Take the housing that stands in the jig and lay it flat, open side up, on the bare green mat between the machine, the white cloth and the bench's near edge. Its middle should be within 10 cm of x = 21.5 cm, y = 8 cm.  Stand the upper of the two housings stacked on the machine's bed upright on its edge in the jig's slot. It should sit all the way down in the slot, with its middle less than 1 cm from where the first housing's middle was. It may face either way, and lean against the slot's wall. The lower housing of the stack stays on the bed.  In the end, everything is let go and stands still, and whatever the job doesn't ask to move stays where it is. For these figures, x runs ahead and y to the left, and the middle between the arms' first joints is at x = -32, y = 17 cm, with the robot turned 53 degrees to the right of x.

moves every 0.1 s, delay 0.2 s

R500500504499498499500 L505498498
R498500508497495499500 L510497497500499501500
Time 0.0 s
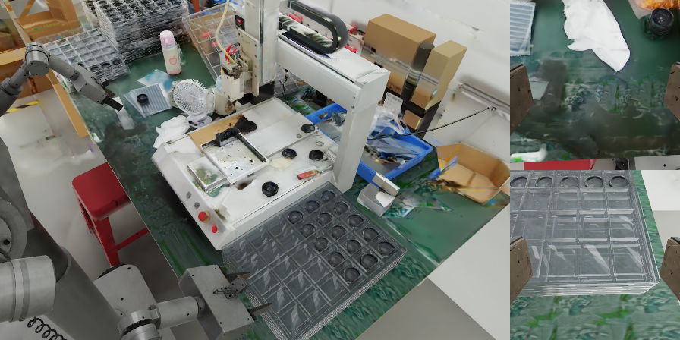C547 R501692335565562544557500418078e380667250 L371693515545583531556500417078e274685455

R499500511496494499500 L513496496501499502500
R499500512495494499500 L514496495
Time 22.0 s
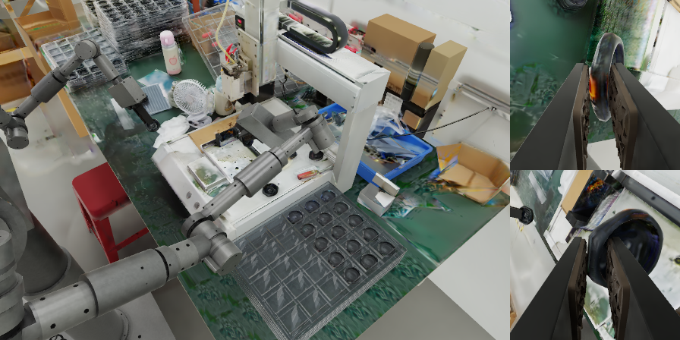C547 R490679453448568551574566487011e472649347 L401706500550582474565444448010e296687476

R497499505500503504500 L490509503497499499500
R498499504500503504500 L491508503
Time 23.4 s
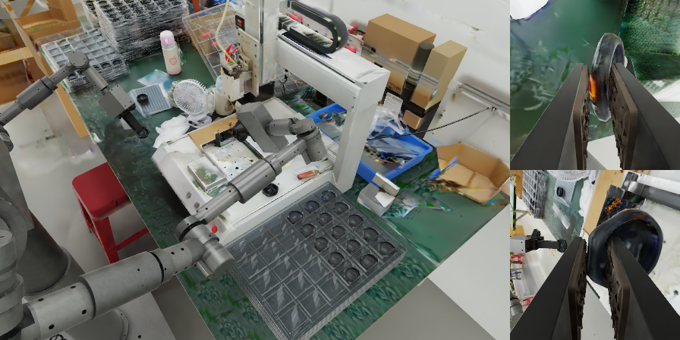C547 R486679460445556562553581474011e468652348 L387720505557575467562434458010e283687467

R497500505500504504500 L491510503498500499500
R498500503500502503500 L494507502
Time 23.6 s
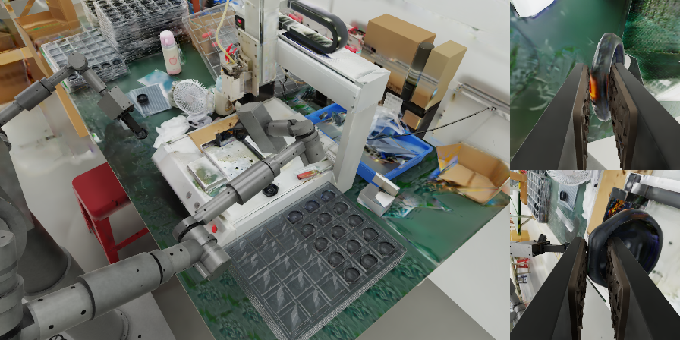C547 R485678461445555563550582473011e467653348 L385722505558574466561433459010e282687466

R497501504500502503500 L494508502498499499500
R496501506500504505500 L494511502
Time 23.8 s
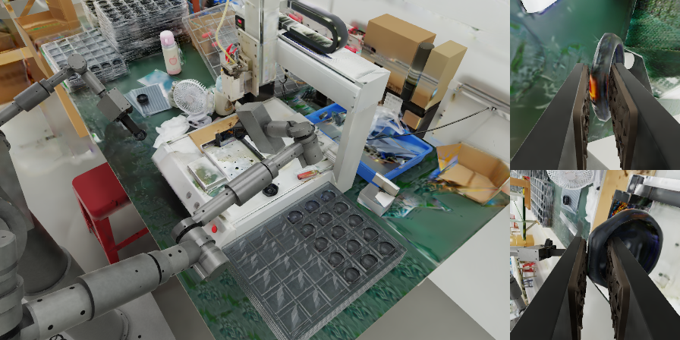C547 R485678462445553564547583472011e466654348 L384724506558573465561432460010e281687465

R496501507500504505500 L494512502498499499500
R497502506500504504500 L494510502
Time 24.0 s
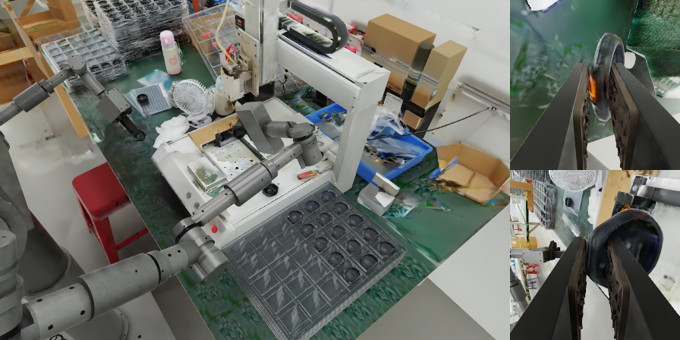C547 R484679463445551566544585470011e465654348 L382726507559572465561431461010e280687465

R497501505500504504500 L494509501
R496501504500503504500 L495509501499500499500
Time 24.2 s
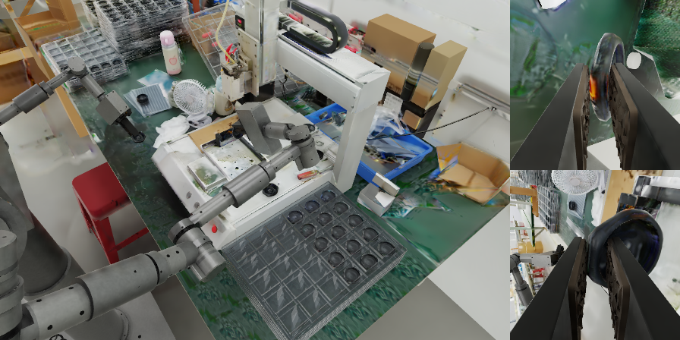C547 R483679465446550568540586469011e464655348 L381728507560571464560430462010e280687464

R498501503 L497506501
R498502504500501502500 L498505501
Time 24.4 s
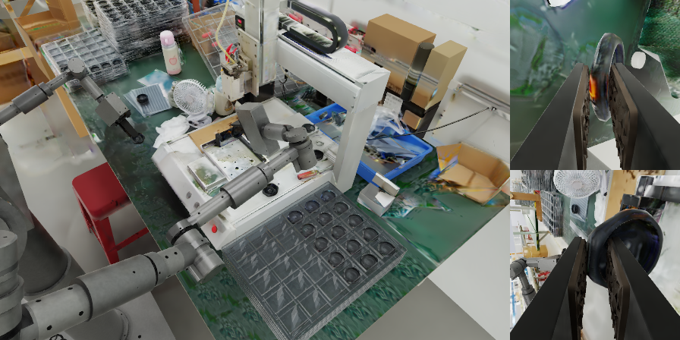C547 R483679466446548569537587468011e463656348 L380730507560571464560429462010e279686464

R497503505499502502500 L499507500
R496503505499502502500 L499507500
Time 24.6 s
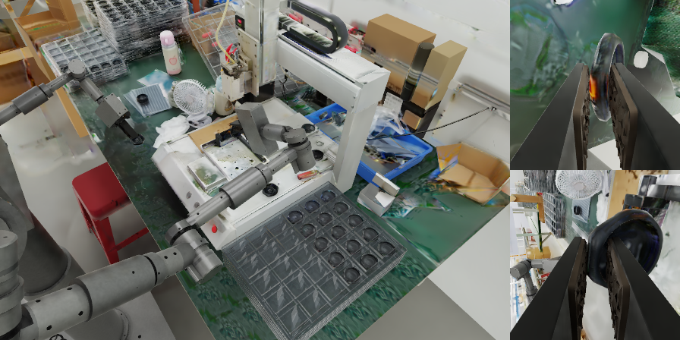C547 R483680466446547569535588468011e462656348 L380731508561571463560429462010e279686463

R497503504500502502500 L499506500
R497503503e500503496 L499506500
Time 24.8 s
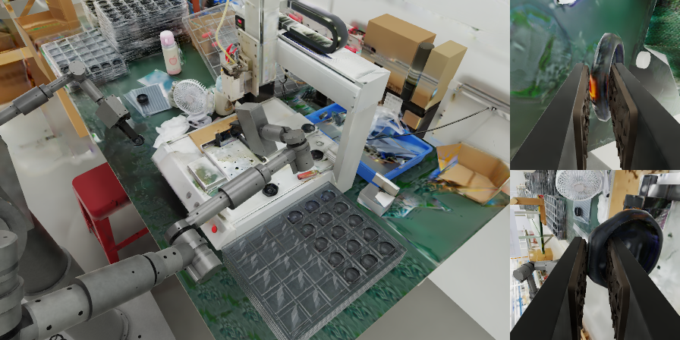C547 R482680467446547570534588467011e462656348 L380732507561570463560429462010e279686463

R497502503500501502500e501503497 L499505500
R498502503 L499505500499500500500
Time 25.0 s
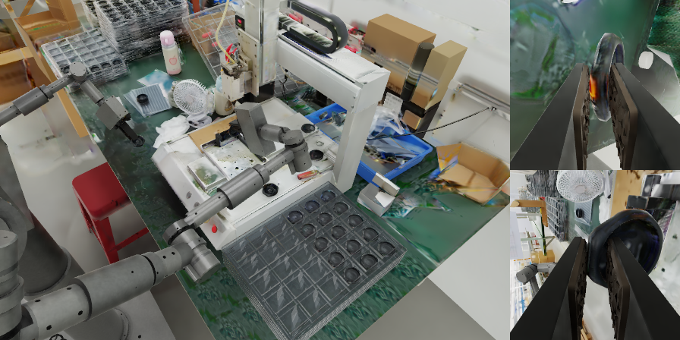C547 R481680468446546571532589467011e461657348 L379734507561570463560429462010e279686463

R498502503500501501500 L499504501
R498502503500502501500 L500503501
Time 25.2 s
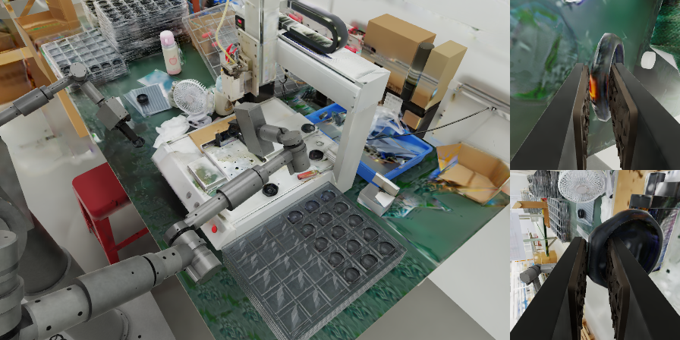C547 R481681469446545571531589466011e461657348 L379735507561570463560429463010e279687463

R498501502 L500504500
R498501502500501501500 L500503500
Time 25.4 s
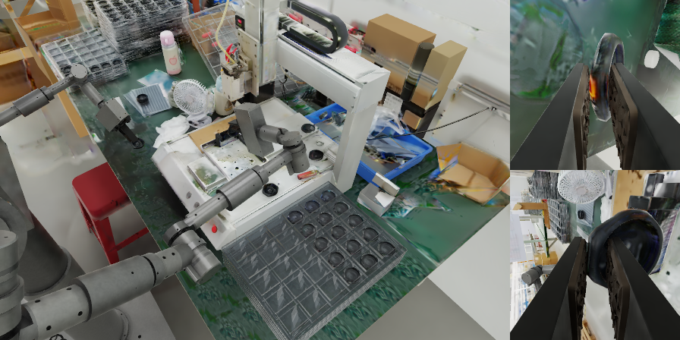C547 R480681470447545572530589466011e461657348 L379736507561570463560429463010e279687463

R499501502 L500502500
R499501501 L500502500
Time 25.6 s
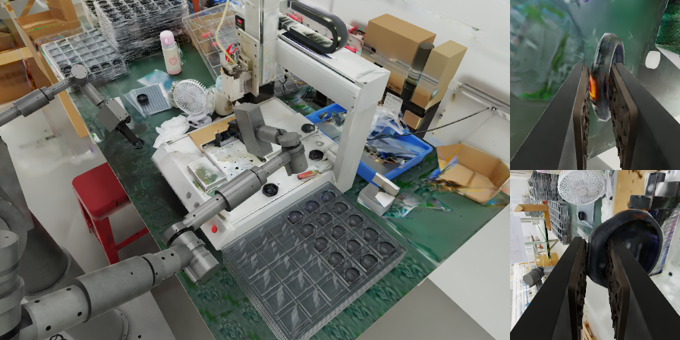C547 R480682470447545572529589466011e460658348 L379736508561570463560429463010e279687463

R499501501500500501500 L500502500
R499501502 L500502500
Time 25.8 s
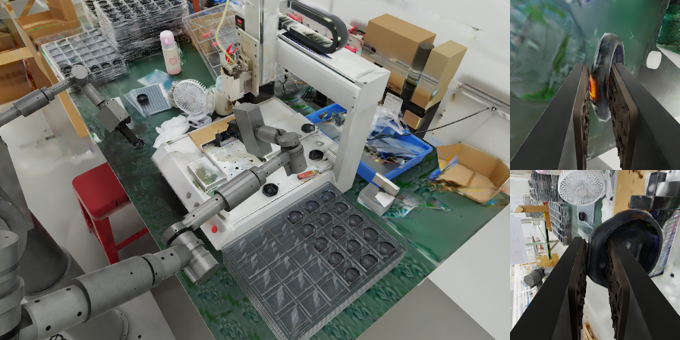C547 R480682470447545572529589466011e460658348 L379737508561570463560429463010e279687463

R499501502 L500502500
R499501501500501501500 L500503500
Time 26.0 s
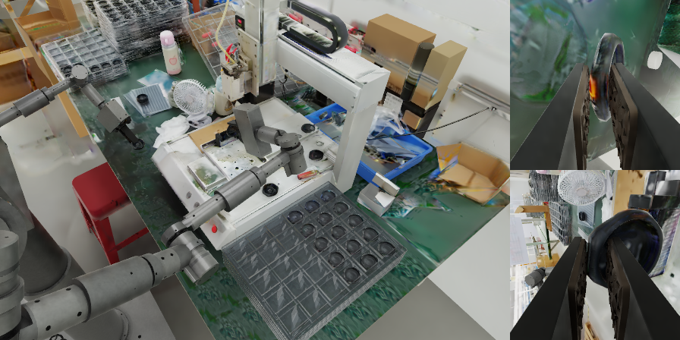C547 R480683470447544572528590465011e460658348 L379737508561570463560429463010e279687463

R499501501 L500503500
R499502501 L500502500
